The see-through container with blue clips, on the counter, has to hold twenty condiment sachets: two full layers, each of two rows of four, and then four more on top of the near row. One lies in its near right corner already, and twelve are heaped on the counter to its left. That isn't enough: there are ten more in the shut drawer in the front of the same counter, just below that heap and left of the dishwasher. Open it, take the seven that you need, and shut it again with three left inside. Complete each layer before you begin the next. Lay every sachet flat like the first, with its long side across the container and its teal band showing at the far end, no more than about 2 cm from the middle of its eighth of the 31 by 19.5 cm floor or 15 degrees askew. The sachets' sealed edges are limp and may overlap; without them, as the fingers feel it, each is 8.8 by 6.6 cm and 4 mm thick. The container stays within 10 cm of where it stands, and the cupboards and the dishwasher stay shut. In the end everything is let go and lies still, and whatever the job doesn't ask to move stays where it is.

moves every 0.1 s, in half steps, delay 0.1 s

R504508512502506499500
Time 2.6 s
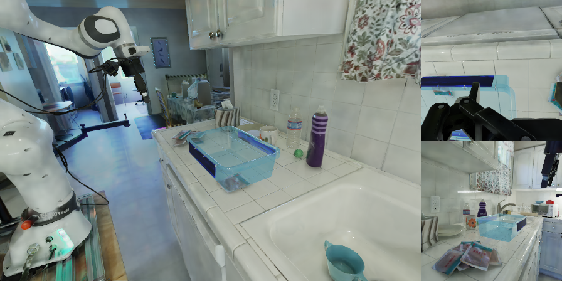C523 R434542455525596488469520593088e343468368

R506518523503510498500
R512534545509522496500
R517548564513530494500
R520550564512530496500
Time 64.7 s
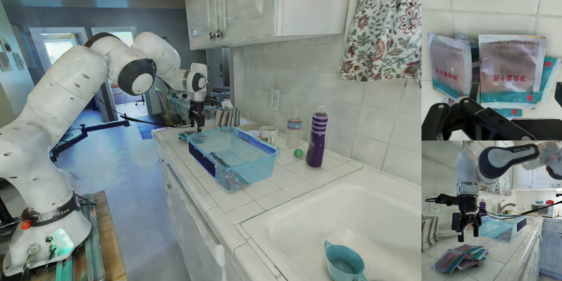C523 R471596518485599502547509412088e433501411

R498534508502506499500
R498534508502506499500
R497532509
R497530509
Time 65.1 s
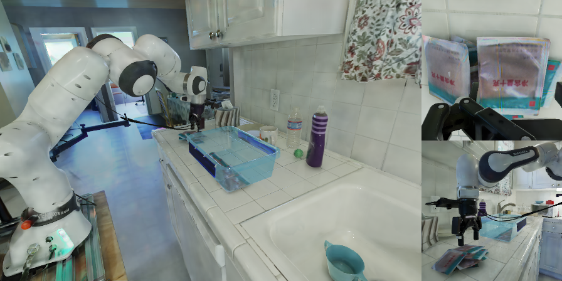C523 R471600518485599502547509412088e434502411

R498524508
R498520508
R500516507
R500514507
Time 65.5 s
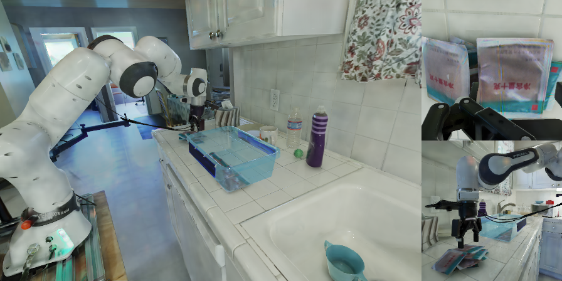C523 R471601518485599502547509412088e434502411

R500514507
R500514507
R500512507
R499508506
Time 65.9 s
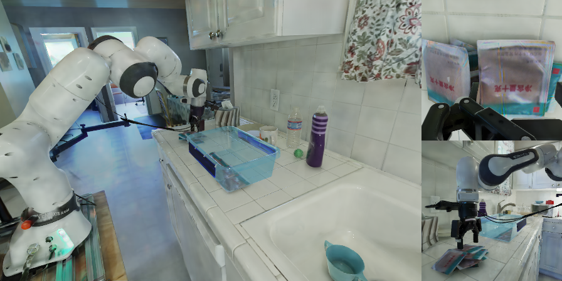C523 R471602519486599503546509412088e434503412

R499504503
hold
hold
hold
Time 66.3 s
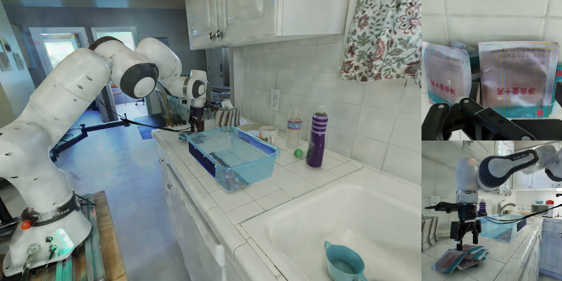C523 R471603519486599503545510411088e434503412

hold
R502500499501498502500
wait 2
R502500499501498502468
R500500500501498502468
R500500500501498502470
R500500500501498502480
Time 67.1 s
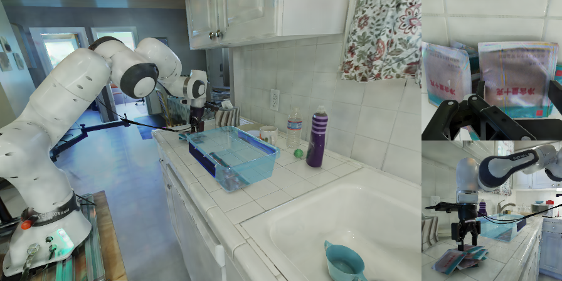C523 R471603519486599503545510411071e434503412

R500500500501498502490
R498500501501500502491
R498500501501500502491
R497500502501500502491
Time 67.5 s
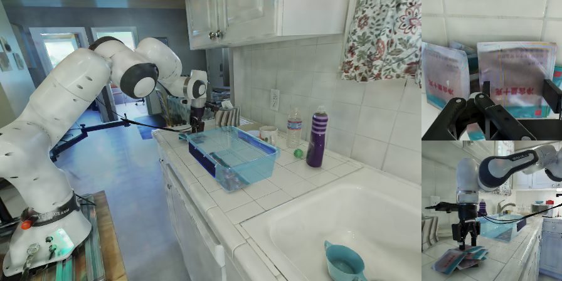C523 R471603519486599503546510412064e434503412

R497500502
R497500502
R497500502
R497498502
R497488502
R497478502
R489454488498506501490
R486432473496512498490
R476418448492522496490
